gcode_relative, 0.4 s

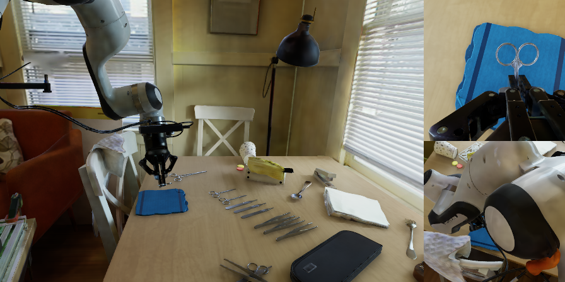R 468 208 60, -1 -52 -85, -100 3 -1, 5. Camera 252 -579 432, 43 86 -27, 90 -44 3

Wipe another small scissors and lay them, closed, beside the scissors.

G91 G1 X-0.3 Y-0.4 Z-0.5 A0.0 B0.0 C0.0 S0.0
